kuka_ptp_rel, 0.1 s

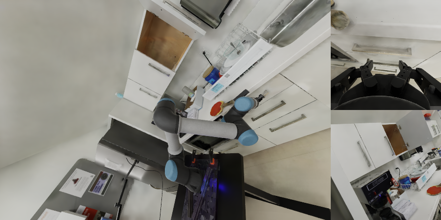R joints -241 -40 106 -161 -48 -81, 549 -381 -67, 61 26 -75, 37 -93 -2, 70. Camera -50 -759 571, 51 85 -16, 31 -36 -88

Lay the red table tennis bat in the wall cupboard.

PTP_REL {A1 -0.16, A2 -1.27, A3 -1.63, A4 6.78, A5 0.97, A6 -4.72}
GRIP(70.1)
